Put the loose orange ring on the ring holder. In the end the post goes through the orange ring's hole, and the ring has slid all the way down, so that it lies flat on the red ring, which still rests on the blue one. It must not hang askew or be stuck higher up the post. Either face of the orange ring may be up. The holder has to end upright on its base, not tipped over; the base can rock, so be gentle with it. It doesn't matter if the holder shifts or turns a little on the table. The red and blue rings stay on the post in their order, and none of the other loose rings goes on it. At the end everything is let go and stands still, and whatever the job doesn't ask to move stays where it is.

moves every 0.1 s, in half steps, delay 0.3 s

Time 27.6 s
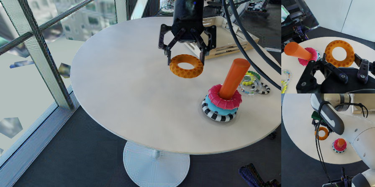C547 R530572340498578437400501504084e604479297

R584468470495494504490
R575482469497494505490
R568490469497494505490
R566494472497494505490
R561494477496494507490
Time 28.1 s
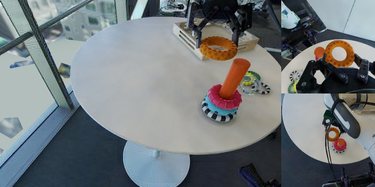C547 R547562341499577437400503506084e613469292

R550492479498494508490
R543494479499494506490
R539494479499496506490
R534496479499496506490
R533496480500496507490
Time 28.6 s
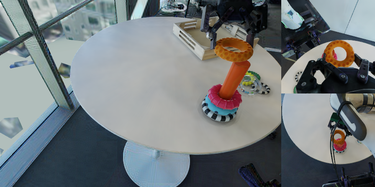C547 R555562340499577436400503505084e616467290

R534498483500494507490
R531498484500494507490
R524496484500496507490
R519496484500496507490
R515494483502496508490
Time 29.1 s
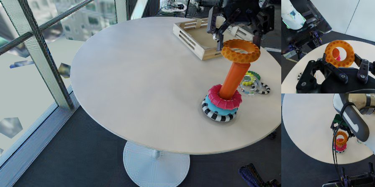C547 R559563339500576435400503505084e617465289

R514494485502496508490
R514492485502496508490
R514492485500496507490
R511494486501496506490
R506496490
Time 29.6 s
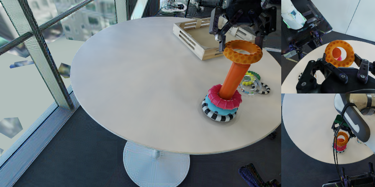C547 R561563339499576435400503504084e618465289

R500498493
R498500496
R496502500
R496502502
R496502502
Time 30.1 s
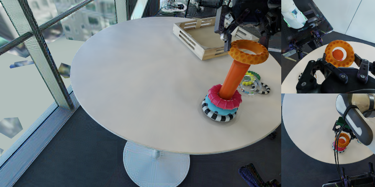C547 R563562337499577436400500502084e619463286

R498502503
R498502503
R498502503
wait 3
R497506501
R498510499
R498516499
R498520499
R499528497
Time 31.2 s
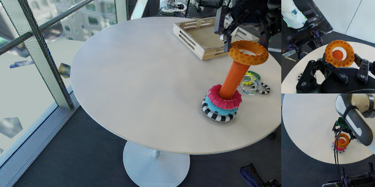C547 R562562337499577436400500502084e619463286

R499534497
R500544496
R502552497
R502566497
R502578497
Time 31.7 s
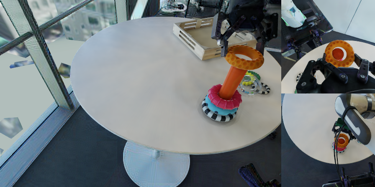C547 R562567337499577436400500503084e619464288

R501584494
R501580494
R500570496
R500548496
R499538497
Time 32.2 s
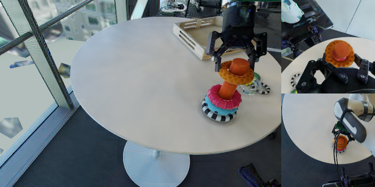C547 R562580337498577436400501503084e617467291

R499530497
R499526497
R500524496
R499524494
R499518494
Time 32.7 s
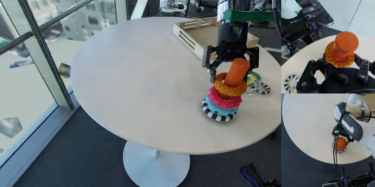C547 R562589337499577436400501503084e615470295

R499518494
R499518494
R499518494
R500514493500500500514
R500508493500500500505
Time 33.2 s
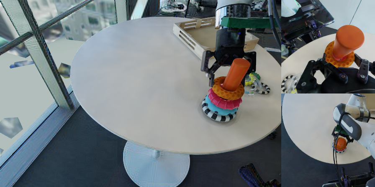C547 R562593337499577436400501503084e614472296

R499504494499500502505
R499502494
R499502494
R499502494
R498500496
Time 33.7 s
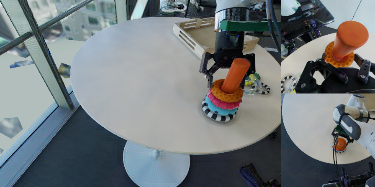C547 R562594337499576436400501503089e614472297

R499500497
hold
hold
hold
hold
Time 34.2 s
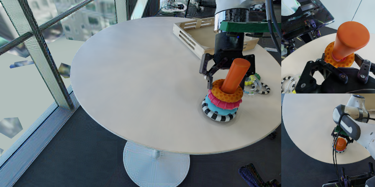C547 R562595337498576435400500502089e613472297

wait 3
R500494512
R501492522
R501476548
R500462568
R501446578
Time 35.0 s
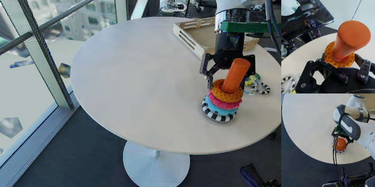C547 R562595337498576435400500503089e613473297

R503438579
R506442571495496497500
R508448564496496495500
R510468546495496492500
R511486528495496492500
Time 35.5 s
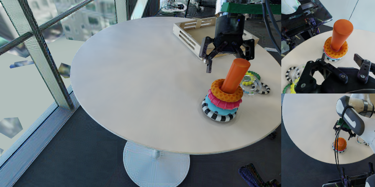C547 R562586347495578437400498504089e614473298

R513500517495498492500
R514504511495498492500
R515504509495498492500
R514502511495498492500
R510500511497498493500
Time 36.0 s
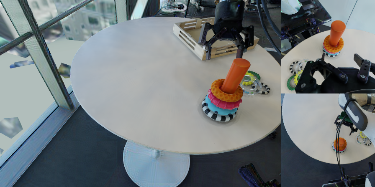C547 R561580353495578437400496504089e614475300

R503500507
hold
R496498500
R497498498
hold
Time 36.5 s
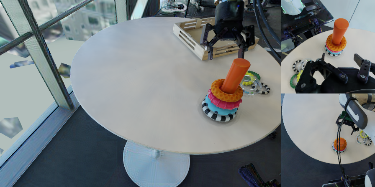C547 R563581354498576436400499502089e614477302

hold
hold
hold
hold
hold
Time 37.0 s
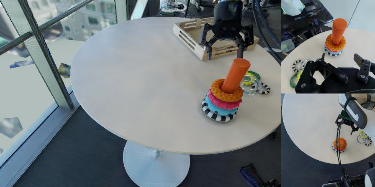C547 R562581354499576435400500502089e614478303

hold
hold
hold
hold
hold
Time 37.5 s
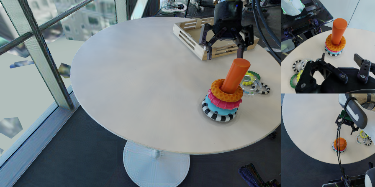C547 R563581355498576435400500502089e614478303

hold
hold
hold
hold
hold
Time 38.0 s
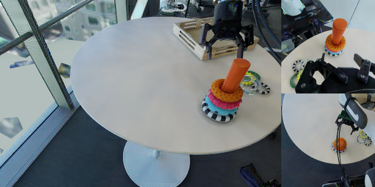C547 R563581354499576435400500502089e614478303

done
